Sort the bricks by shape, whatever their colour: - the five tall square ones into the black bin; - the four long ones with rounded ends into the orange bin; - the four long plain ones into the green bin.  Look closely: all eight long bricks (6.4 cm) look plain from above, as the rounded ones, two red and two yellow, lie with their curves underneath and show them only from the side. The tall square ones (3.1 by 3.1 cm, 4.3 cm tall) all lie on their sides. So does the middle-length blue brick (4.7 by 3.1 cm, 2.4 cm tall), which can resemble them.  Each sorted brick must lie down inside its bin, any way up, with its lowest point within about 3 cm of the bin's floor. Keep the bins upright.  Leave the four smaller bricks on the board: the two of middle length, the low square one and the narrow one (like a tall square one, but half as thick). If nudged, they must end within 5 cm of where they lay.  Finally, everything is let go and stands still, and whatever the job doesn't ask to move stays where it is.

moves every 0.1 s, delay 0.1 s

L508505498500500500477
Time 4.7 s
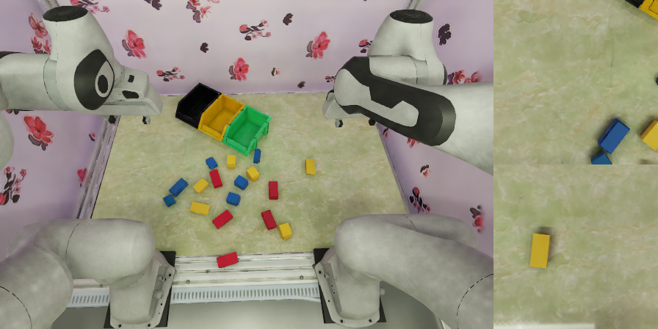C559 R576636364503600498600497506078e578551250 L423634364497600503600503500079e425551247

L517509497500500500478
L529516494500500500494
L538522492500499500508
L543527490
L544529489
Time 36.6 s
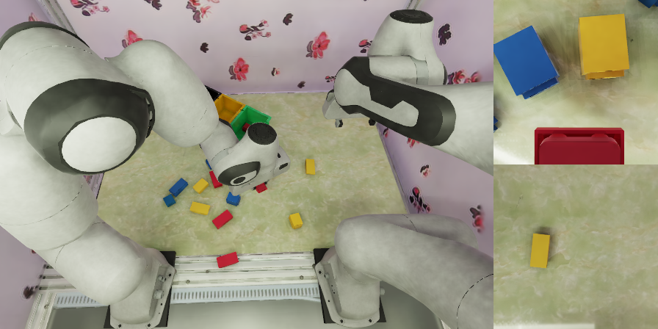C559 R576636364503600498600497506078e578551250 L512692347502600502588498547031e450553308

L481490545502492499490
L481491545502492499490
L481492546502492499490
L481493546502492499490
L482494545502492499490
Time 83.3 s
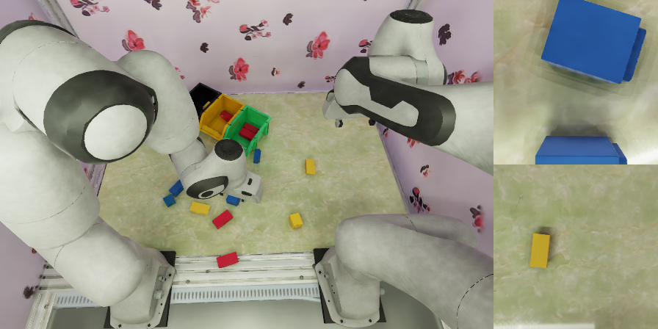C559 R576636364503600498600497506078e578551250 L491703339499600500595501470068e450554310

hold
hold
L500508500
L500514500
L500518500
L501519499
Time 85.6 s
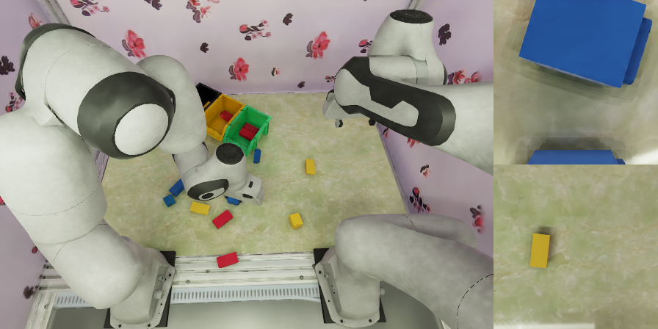C559 R576636364503600498600497506078e578551250 L492707339500600500595500470042e453557313

L488444512
L485456508
L484471501
L486486494
L489495490
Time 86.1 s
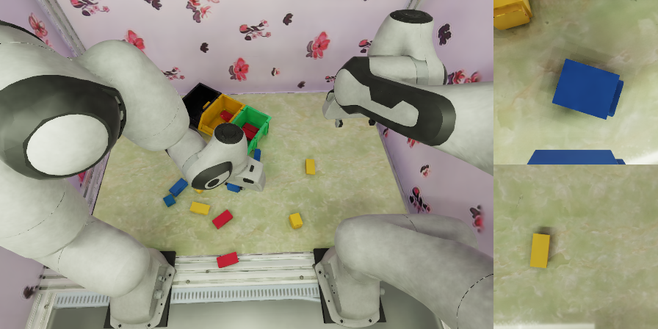C559 R576636364503600498600497506078e578551250 L492692345501600502595500470042e443549303

L491499491
L493498494
L495496498
L497496501
L499496501
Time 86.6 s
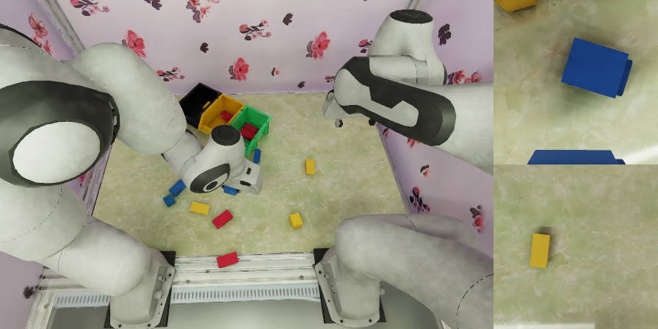C559 R576636364503600498600497506078e578551250 L490692342500600500595500469042e442548301

L500498501
hold
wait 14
L498500509500497500490
L494499518500495500490
L490497531500491500490
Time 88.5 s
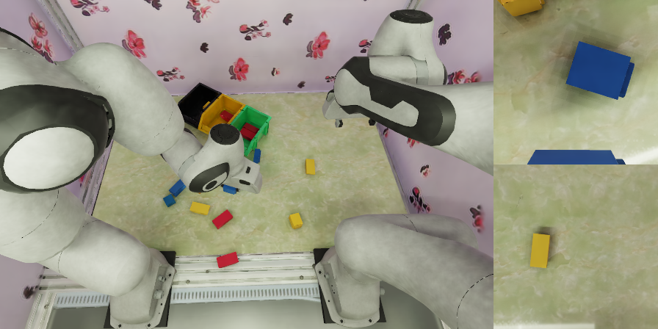C559 R576636364503600498600497506078e578551250 L489691343499600501595501470042e441548300

L486495541500487500490
L485494547500485500490
L485495549499484500490
L486496548499483500490
L487496548499483500490
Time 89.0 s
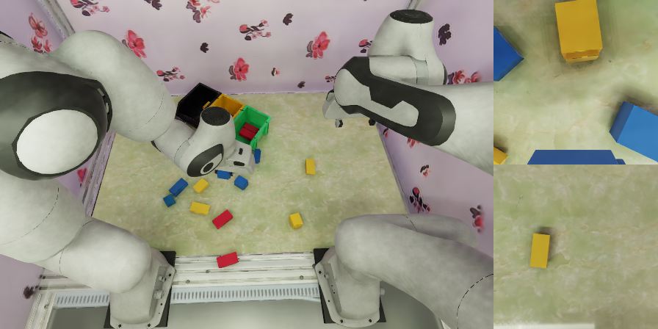C559 R576636364503600498600497506078e578551250 L483689357499600501599501485042e439548302

L487497547499482500490
L487497548499482500490
L487497548499481500490
L487497548499481500490
L487496549499480500490
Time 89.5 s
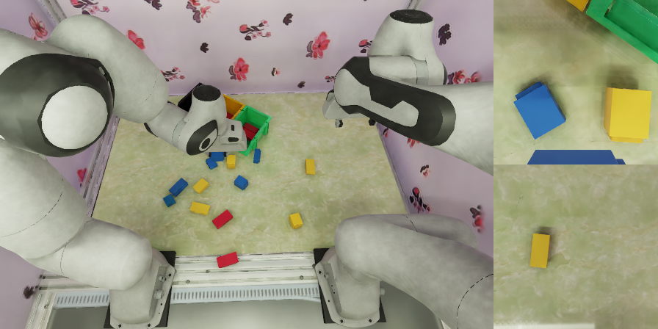C559 R576636364503600498600497506078e578551250 L477686373500600501600500506042e437550308

L486496549499480500490
L486496550500480500490
L486496550500480501490
L486497550500479501490
L485496550499479501490
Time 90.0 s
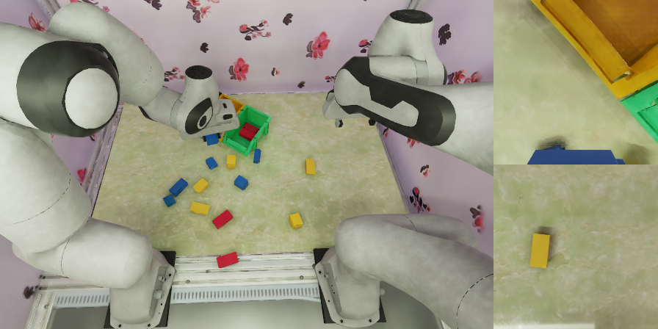C559 R576636364503600498600497506078e578551250 L471684389500600501596500530042e436552314

L485496550499480500490
L484496551500480500490
L484496551500480500490
L484497551500480501490
L484497551500481501490
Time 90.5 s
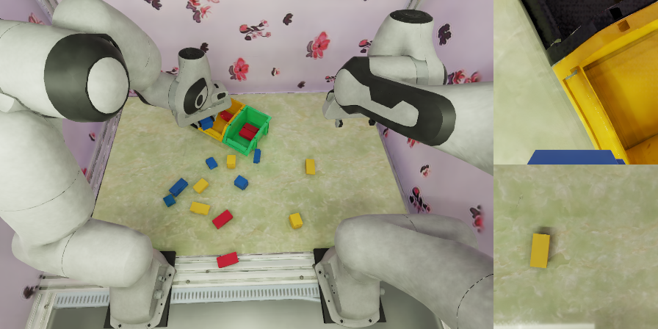C559 R576636364503600498600497506078e578551250 L465683405500600500586500552042e436556321

L484497552500481501490
L484497552500481500490
L484498552500481500490
L483501552500482501490
L483504552500482501490
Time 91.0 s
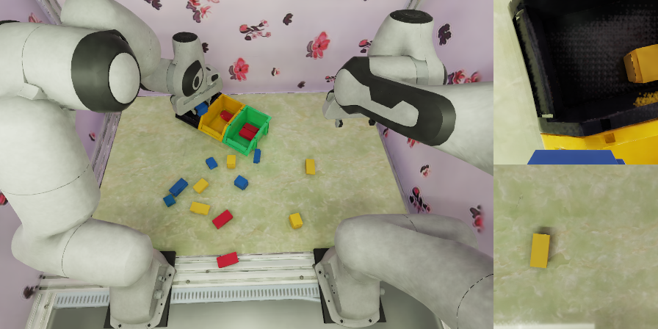C559 R576636364503600498600497506078e578551250 L459682421500600500572500569042e436561329

L486508545500485501490
L489512538500488501490
L493513527500490501490
L495513520500492501490
L497517512500492501490
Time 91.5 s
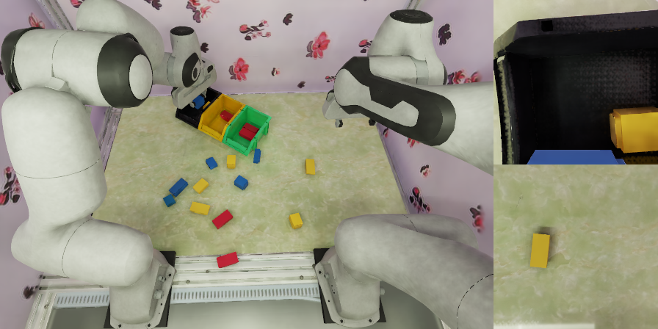C559 R576636364503600498600497506078e578551250 L455686433500600499561501579042e436569337

L498520508500491501490
L499523505501493501490
L499523505502495501490
L500520505503496501490
L500516505503497501490
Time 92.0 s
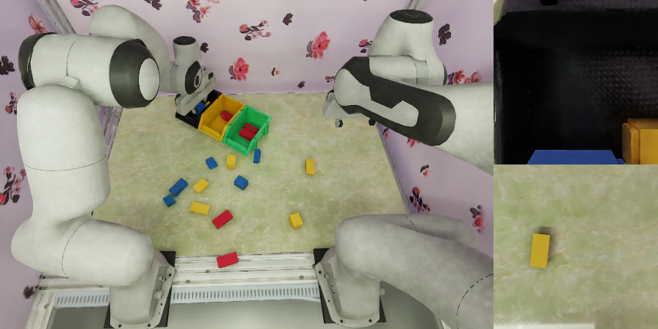C559 R576636364503600498600497506078e578551250 L454695433500600497556503583042e437573341

L501510505503497501490
L500504506503498501490
L500499506503498501490
L499496507503498501490
L499496507503498501490
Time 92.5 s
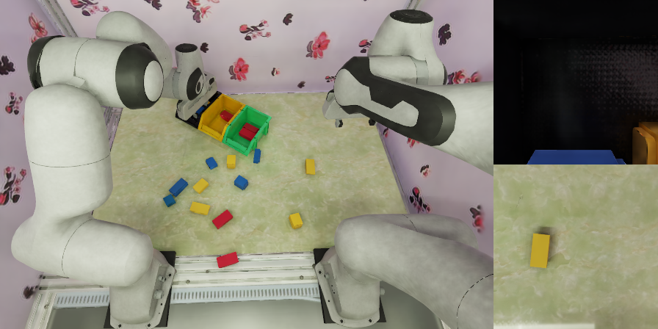C559 R576636364503600498600497506078e578551250 L455700432500600497556502583042e438576343

L499496507503498501490
L499496507503498501490
L499499505
L499503503
L499506501
L499507501
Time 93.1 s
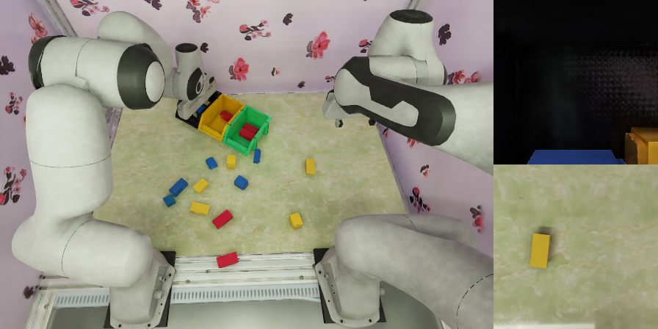C559 R576636364503600498600497506078e578551250 L455700433499600499554501584042e438576343

L498509500
L498509500
L498507500
L499505500
L499503501500500500514
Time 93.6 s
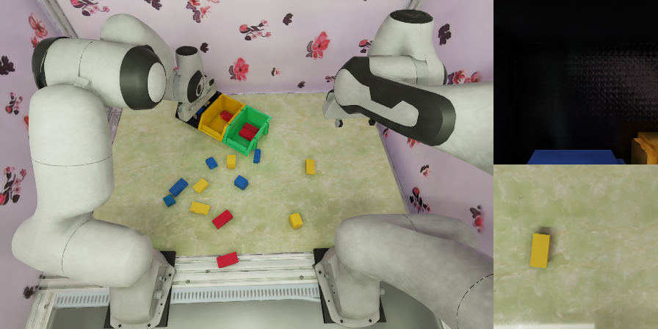C559 R576636364503600498600497506078e578551250 L454702433499600500554501584042e438577344

L499501501500500500508
L500501501500500500507
hold
hold
hold
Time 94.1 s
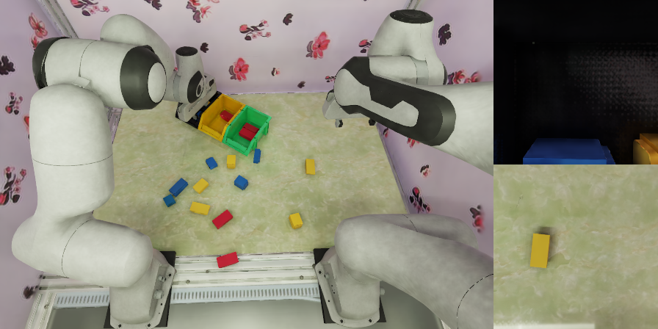C559 R576636364503600498600497506078e578551250 L454702433499600499554501584049e438577344

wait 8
L499490501
L499480502
L498467505500501500500
L497456505499503500500
L498457500498504500500
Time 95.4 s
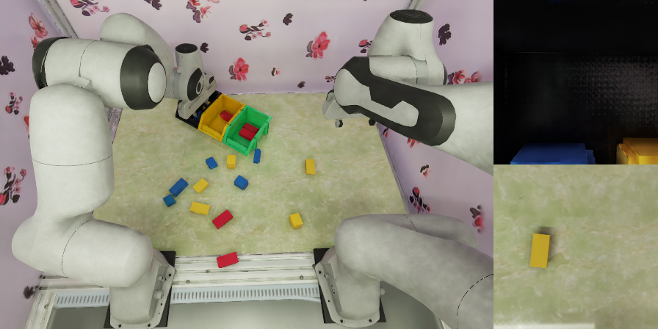C559 R576636364503600498600497506078e578551250 L454699436499600501554499584049e438576344

L498463495498505500500
L500473489498506500500
L501481484498506500500
L506485473498510501505
L511486462498513501505
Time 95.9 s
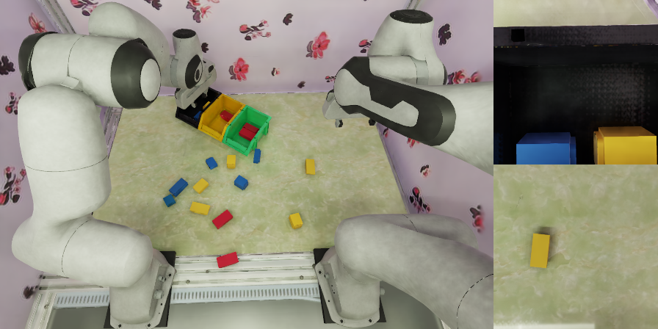C559 R576636364503600498600497506078e578551250 L455689437500600501558499581049e438571340

L516486451498516501505
L518487445499519501500
L517488442500520501500
L516489441500522501500
L514490442500523502500
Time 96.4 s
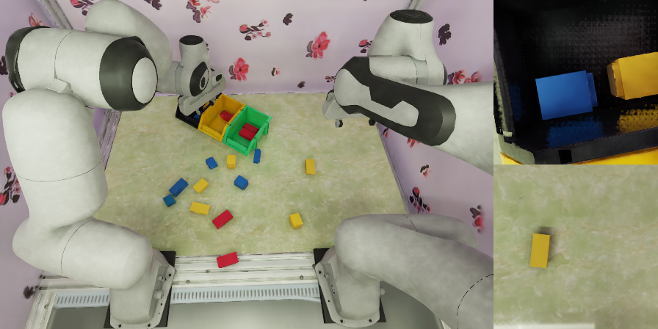C559 R576636364503600498600497506078e578551250 L463688425501600499571500570051e439566334

L514490442501524502500
L514490443501524502500
L514491443502524502500
L513491443502524502500
L513491444502524503500
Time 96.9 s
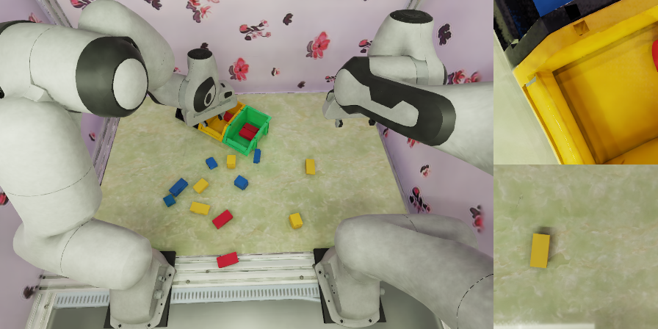C559 R576636364503600498600497506078e578551250 L472688406502600499588499548051e439560326

L513491444502524503500
L513491444502524502500
L513491445502524502500
L512491445502523502500
L505492459502517502500
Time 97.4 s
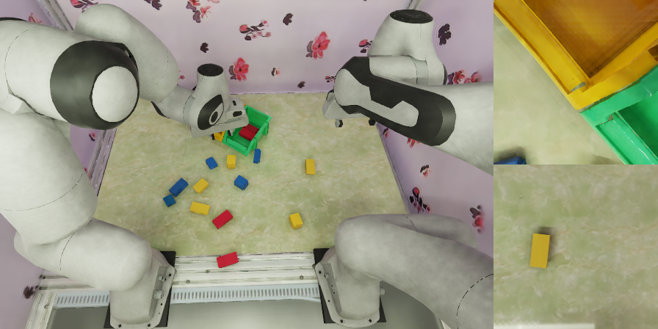C559 R576636364503600498600497506078e578551250 L481688389502600498597499524051e440555319

L504494462502516503500
L502496466502515503500
L502498467502514502500
L502501470502513502500
L499503474503512502500
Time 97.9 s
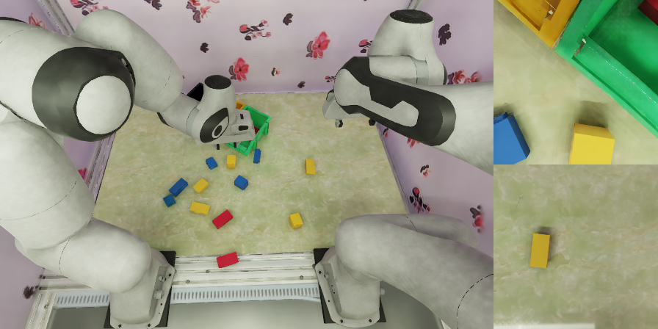C559 R576636364503600498600497506078e578551250 L485688379501600498599499511051e441553315

L497503479503511502500
L496504483502509502500
L495505486502508502500
L495506489502508502500
L496508490501508502500
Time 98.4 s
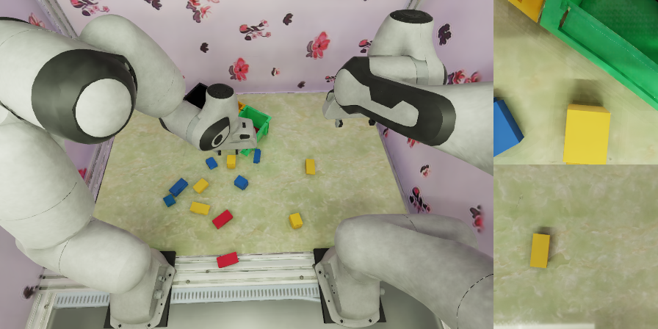C559 R576636364503600498600497506078e578551250 L486690375501600499600499505051e442553314

L496510490501508502500
L497510491501507501500
L497508492501506501500
L496506492501506501500
L496504493501506502500
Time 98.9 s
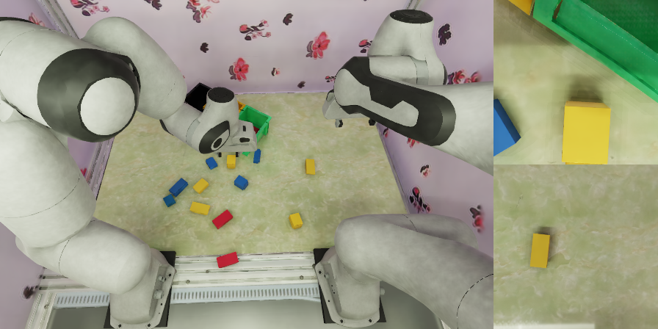C559 R576636364503600498600497506078e578551250 L486692375501600500600499502051e442554315

L495502493501505502500
L495502493501505502500
L496501494501503501500
L497500496
L497499498
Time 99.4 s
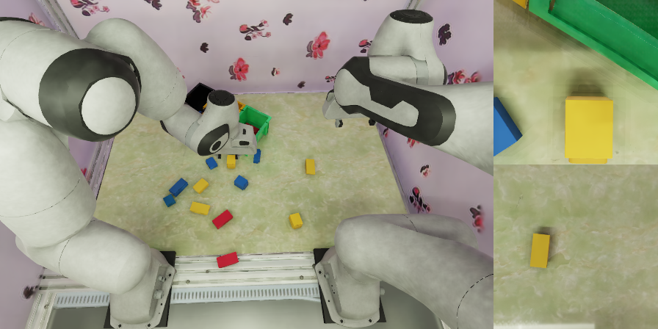C559 R576636364503600498600497506078e578551250 L486693373500600500600500498051e442554316

L498498499
L498498500
L499497501
L499497500
L500497500
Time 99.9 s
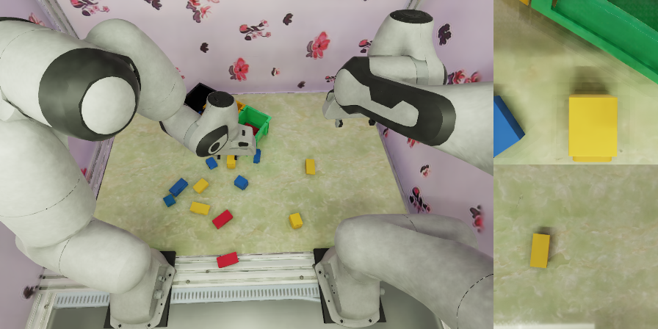C559 R576636364503600498600497506078e578551250 L485694373499600500600501497051e442554316

L500497499
L501498499
L501498499
hold
hold
hold
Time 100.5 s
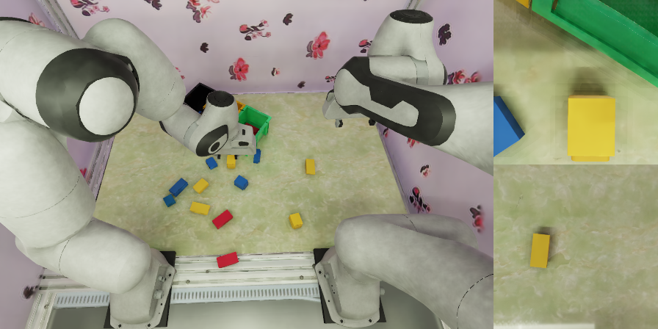C559 R576636364503600498600497506078e578551250 L485693373500600501600500498051e442554315

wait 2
L502503503
L504505506
L505508509
L507512511
L508517513
L509523514
L508530514
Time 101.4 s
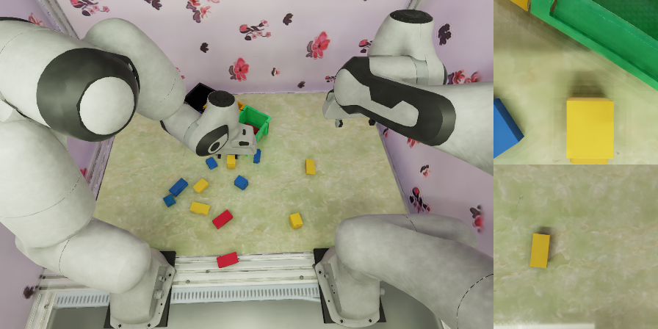C559 R576636364503600498600497506078e578551250 L486693373499600501600501498051e442554316

L508536513
L507532512
L507525510
L506518509
L506512509
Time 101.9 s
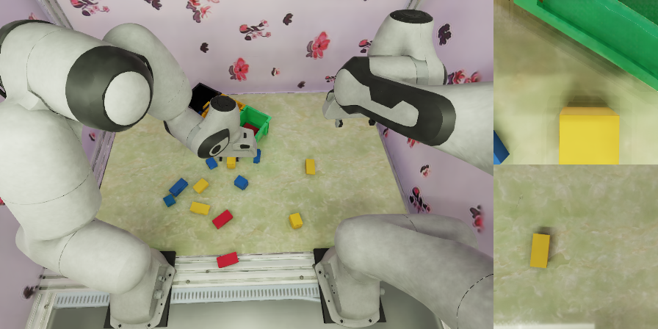C559 R576636364503600498600497506078e578551250 L486700375499600500600501498051e444558322

L505510509
L505510508
L504516507
L504521505
L502521503
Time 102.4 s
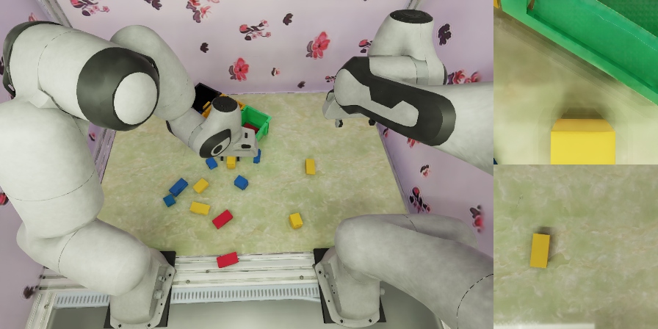C559 R576636364503600498600497506078e578551250 L487702376499600501600501498051e446560324

L501519502
L501512501
L501506501
L501501501500500500461
L500499502500500500461
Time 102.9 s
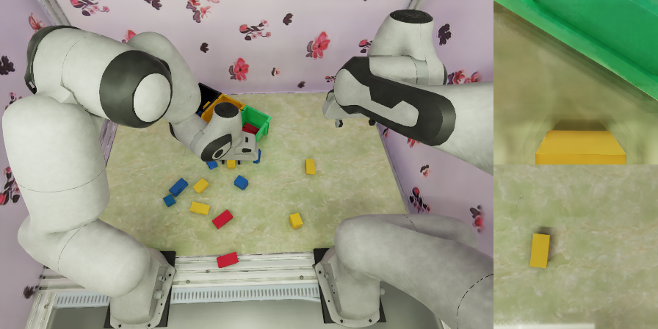C559 R576636364503600498600497506078e578551250 L488708377499600500600501498044e448564328

L500498501500500500475
L499499501500500500482
L499499500500500500482
L499499500500500500482
L498495497
L496491495
L494484492
L493477490
L493466490
L493458490
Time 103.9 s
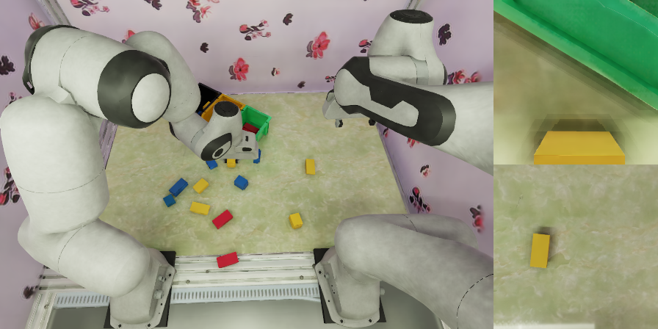C559 R576636364503600498600497506078e578551250 L488706377500600502600501498030e447562326

L497453495
L500452499
L499464497
L498478494
L497489492497501499490
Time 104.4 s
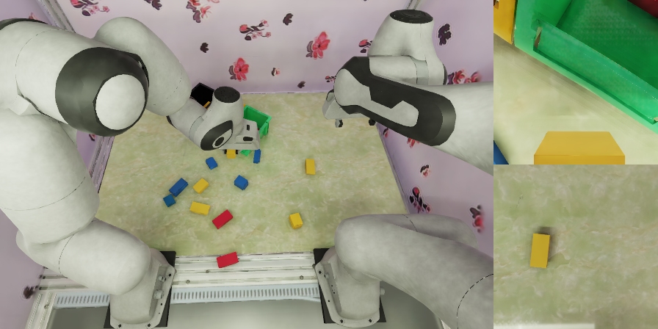C559 R576636364503600498600497506078e578551250 L489693379499600503600502498030e444556319

L497496490496501499490
L497497490496501499490
L497497490497500499490
L497496492
L497496495
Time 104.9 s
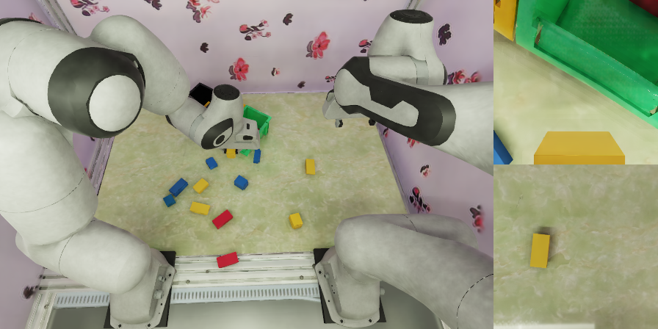C559 R576636364503600498600497506078e578551250 L488692378499600501600501497030e443555317

L498495497
L499496499
L500497500
hold
hold
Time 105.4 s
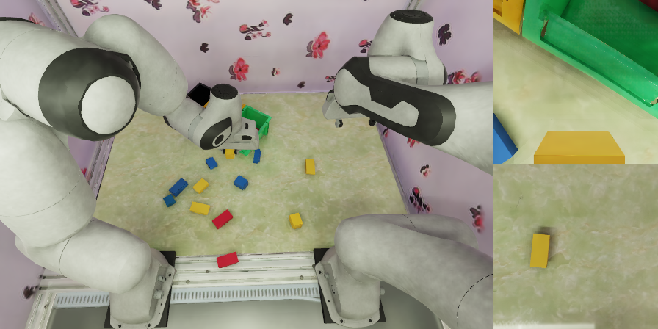C559 R576636364503600498600497506078e578551250 L488691377499600501600501497031e442554316

hold
L501502500
L501502500
L501502500
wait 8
L500494502500498500490
L499487504500496500490
L497482509501494499490
L494476514501493499490
L488474525502490499490
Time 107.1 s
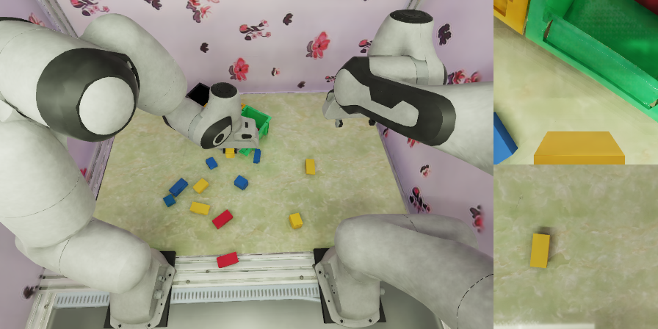C559 R576636364503600498600497506078e578551250 L488690378500600500600500501031e442554315

L483474533502488500490
L478480541502486500490
L476485544502484499490
L477490546502483499490
L478494546502482499490
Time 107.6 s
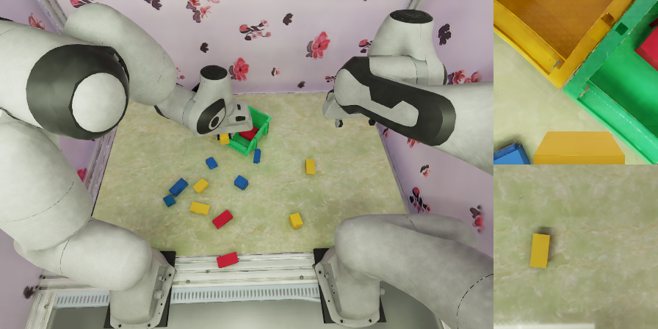C559 R576636364503600498600497506078e578551250 L481682391502600504598498517031e439553315

L479498547501481498490
L480501549501481498490
L480502550501481498490
L480502550501481498490
L480501550501481497490
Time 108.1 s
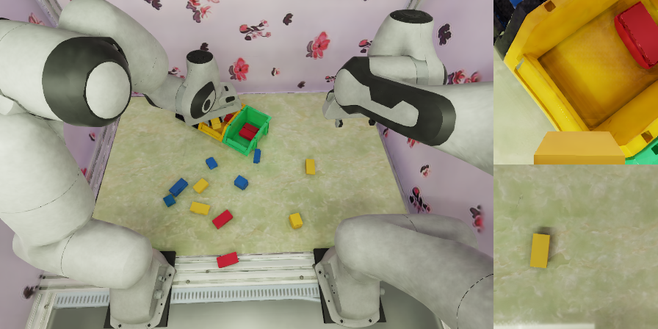C559 R576636364503600498600497506078e578551250 L473681405503600507593495537031e437555320

L480500551501481497490
L479500551501481497490
L479500551501481497490
L479500551501481497490
L479501551500481497490
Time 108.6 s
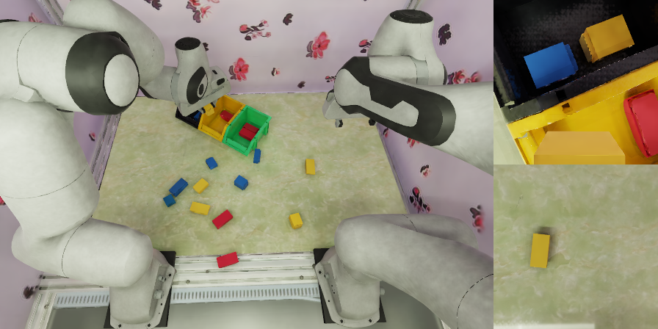C559 R576636364503600498600497506078e578551250 L466681421506599510582490557031e436560327

L479501551500482497490
L479502552500482497490
L479505552501483497490
L479508552501483497490
L482514545500485498490
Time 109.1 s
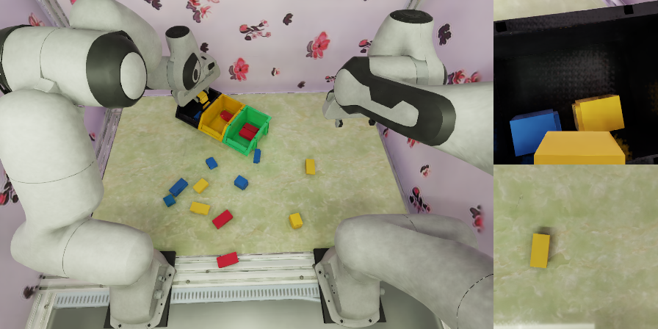C559 R576636364503600498600497506078e578551250 L457681438508599513565485574031e435567336

L485518539500487498490
L490523531500489498490
L493527525500490498490
L494530522501493499490
L495530521502495500490
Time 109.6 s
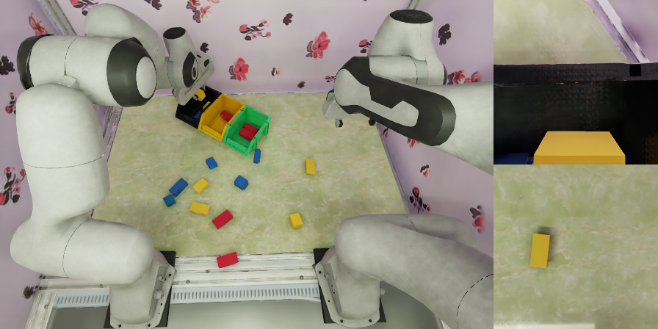C559 R576636364503600498600497506078e578551250 L454689446509599512556485581031e435575343

L495528520502497500490
L495519517502497500490
L495509515502498500490
L495501514503498500490
L496497512503498500490
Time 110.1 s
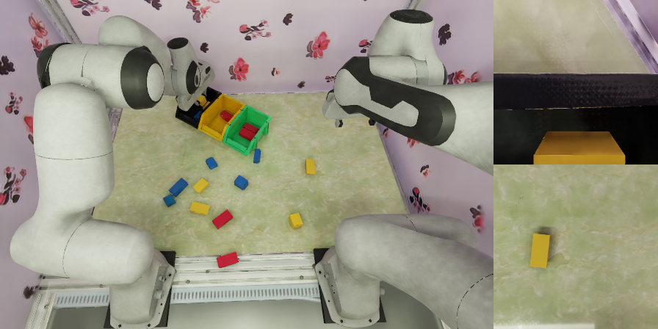C559 R576636364503600498600497506078e578551250 L454699448509599512554485583031e435581348

L496496511503498501490
L496497510
L496499508
L497506506
L499511504
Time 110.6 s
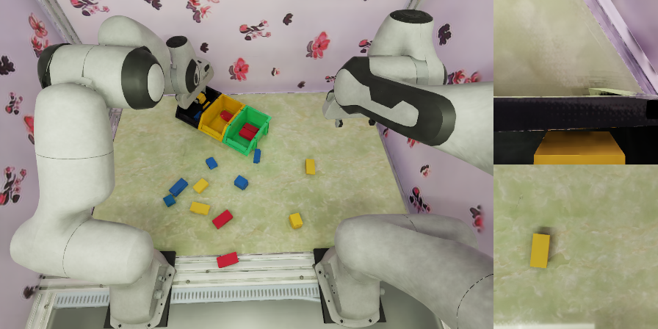C559 R576636364503600498600497506078e578551250 L453698451509599514553483583031e435582348

L501514503
L502514502
L502510502
L502509502
L503508501
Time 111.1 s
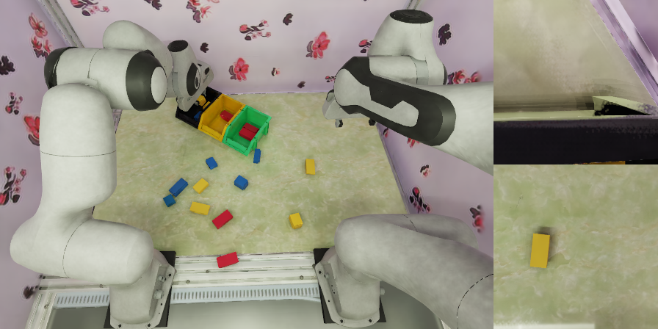C559 R576636364503600498600497506078e578551250 L453702451509599514553483583031e436585350

L503508501
L503507501
L503504501
L503502501
L503500500500500500514
